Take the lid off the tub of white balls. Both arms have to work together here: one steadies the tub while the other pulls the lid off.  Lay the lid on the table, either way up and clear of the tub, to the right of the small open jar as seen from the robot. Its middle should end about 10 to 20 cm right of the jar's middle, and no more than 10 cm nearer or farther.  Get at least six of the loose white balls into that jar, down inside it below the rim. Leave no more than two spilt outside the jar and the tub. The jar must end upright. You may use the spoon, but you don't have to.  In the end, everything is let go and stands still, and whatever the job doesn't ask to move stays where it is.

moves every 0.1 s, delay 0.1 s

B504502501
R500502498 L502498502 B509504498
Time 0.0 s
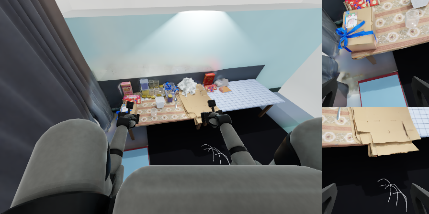C546 R583654385511568572598482502089e573599269 L441655382486567572598521499089e453599267

R500502498 L502498502 B514506497
R500502498 L501499501 B517507496
R500502499 L501498501 B518508496
L501498501 B518508496
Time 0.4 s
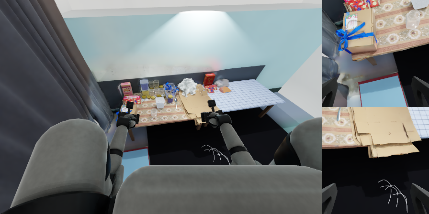C546 R584659383512568572598482501089e573604267 L441660381486567573598521499089e453605265

B518509496
B518509495
B518509495
B518509495
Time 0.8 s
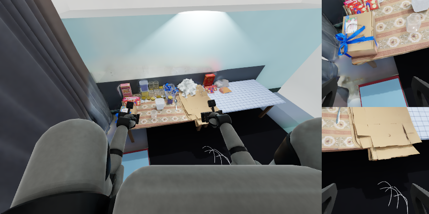C546 R586659384512568572598482501089e575604268 L443660382486567573598521499089e455605267

B518508496
B518508496
B518508496
B518509495
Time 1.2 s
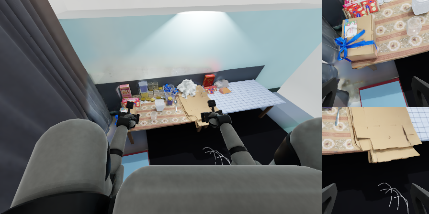C546 R585660385512568572598482501089e574605269 L443661383486567573598521499089e455605267

B518509495
B518509495
B518509495
B518508496
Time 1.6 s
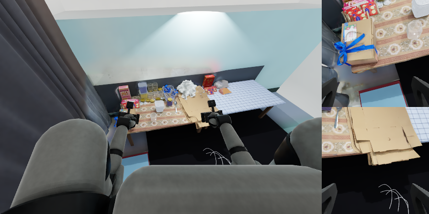C546 R585659381512568572598482500089e573603266 L443659381487567573598521498089e453604265

B518508496
B518508496
B518509495
B518509495
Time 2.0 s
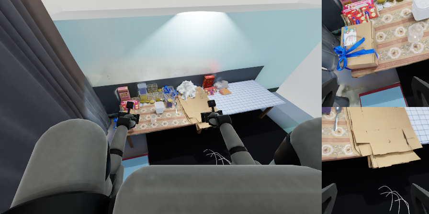C547 R584658382512568572598482501089e573603266 L442659380486567573598521498089e453603264

B518509495
B518509496
B518508496
B518508495
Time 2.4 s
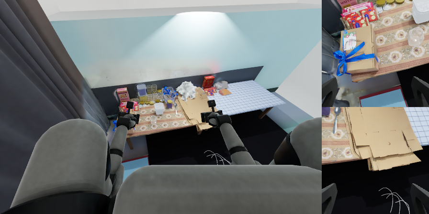C546 R583658383512568572598482500089e571602267 L441658382487567573598521498089e452603266

B518508495
B518509495
B518509496
B518509496
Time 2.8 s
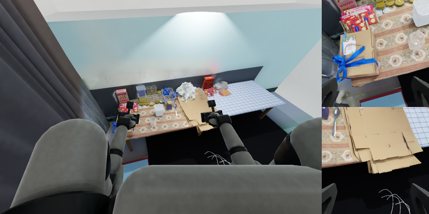C546 R584659384512568572598482500089e573604268 L442660383487567573598521498089e453605267

B518509496
B518509495
B518508495
B518508495
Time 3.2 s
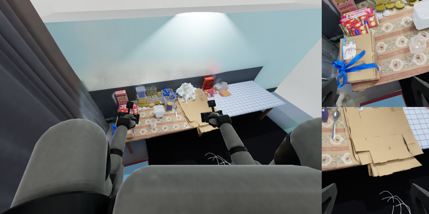C546 R583654382512568572598482500089e572599266 L441655380487567573598521498089e452599264

B518508495
B518509496
B518509496
B518509496
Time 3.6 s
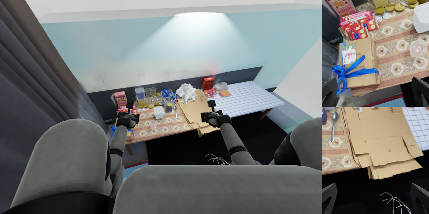C546 R586660381512568572598482501089e575605265 L444661380486567573598521498089e455605264

B518509496
B518508495
B518508495
B518508495
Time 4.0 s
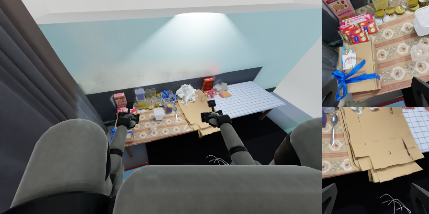C546 R586659383512568572598482500089e574603267 L443659382487567573598521498089e455604266

B518509495
B518509496
B518509496
B518509496
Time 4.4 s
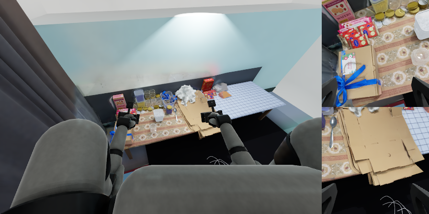C546 R588660386512568572598482501089e577604270 L446660384486567573598521498089e458605268

B518509496
B518509495
B518509495
B518508495
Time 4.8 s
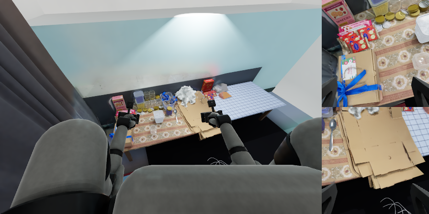C546 R585659383512568572598482501089e574604268 L442660381486567573598521499089e454604266

B518508495
B518508496
B518509496
B518509496
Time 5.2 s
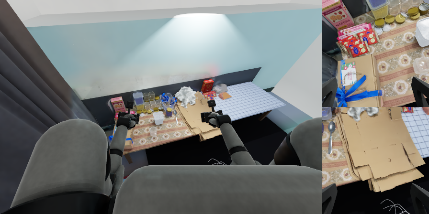C546 R585659383512568572598482501089e574604267 L443659382486567573598521498089e455604266

B518509495
B518509495
B518508495
B518508496
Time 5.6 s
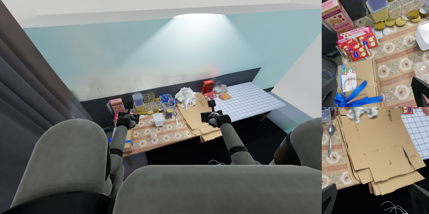C546 R586654385513568572598482499089e573598269 L443654386488567573598521497089e453599270

B518508496
B518509496
B518509495
B518509495
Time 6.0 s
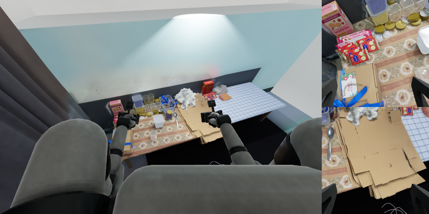C546 R586660383513568572598482500089e574605267 L444661383487567573598521497089e454605267

B518509495
B518509495
B518509496
B518509496
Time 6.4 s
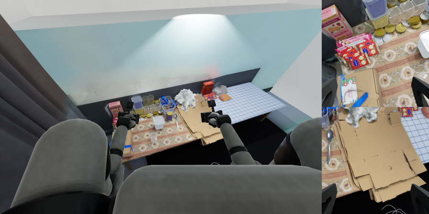C547 R587660382513568572598482500089e574604267 L444660382487567573598521497089e455605266

B518509496
B518508495
B518508495
B518508495
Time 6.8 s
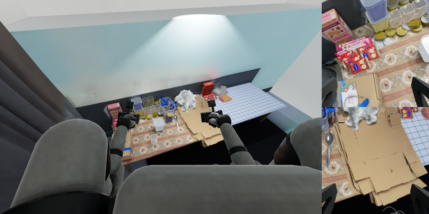C546 R583660383512568572598482501089e572604267 L441660381486567573598521499089e453605265

B517509496
B517509496
B517509496
B518509495
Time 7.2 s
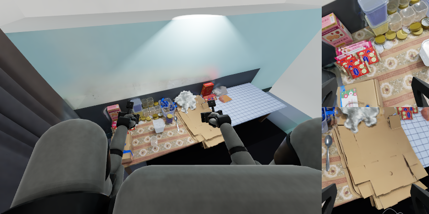C546 R587664382512568572598482501089e576608266 L444664381486567573598521498089e456609265

B518509495
B518509495
B518508495
B518508496
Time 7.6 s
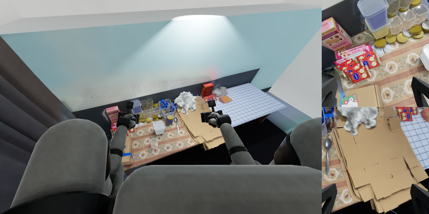C545 R583655384512568572598482501089e572600268 L441656382486567573598521498089e452600266

B518508496
B518509496
B518509495
B518509495
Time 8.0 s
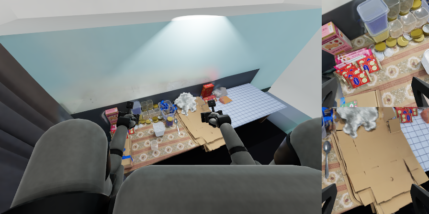C546 R584656383512568572598482501089e573600267 L441656381486567573598521498089e453601265

B518509495
B518509496
B518509496
B518509496
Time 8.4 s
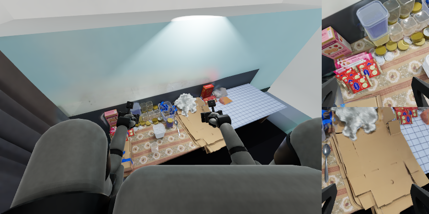C546 R589660383513568572598482500089e576605267 L446660383487567573598521497089e457605267

B518508495
B518508495
B518508495
B518509495
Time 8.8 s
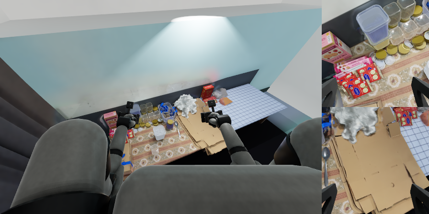C546 R586658382512568572598482501089e576602267 L444658381486567573598521498089e456603265

B518509496
B518509496
B518509496
B517509495
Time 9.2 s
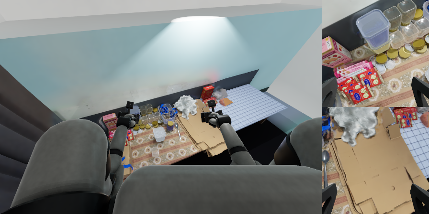C546 R586660383512568572598482501089e574605267 L443661382487567573598521498089e455605266

B517509495
B517509495
B518509495
B518509495
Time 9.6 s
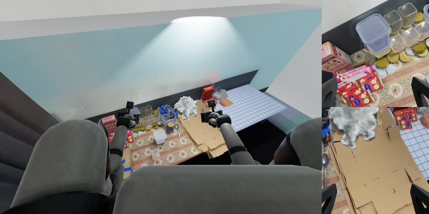C546 R586662381512568572598482501089e575607265 L443663380486567573598521498089e455607264

B518508496
B518508496
B518508496
B518509496
